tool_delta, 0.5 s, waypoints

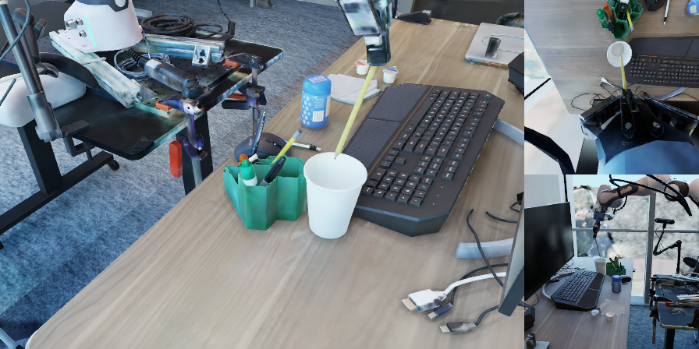R 131 190 470, 21 97 -10, 49 -2 87, 7. Camera 476, 0 61 79, 100 0 0

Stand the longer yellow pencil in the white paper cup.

R514497599502498499493
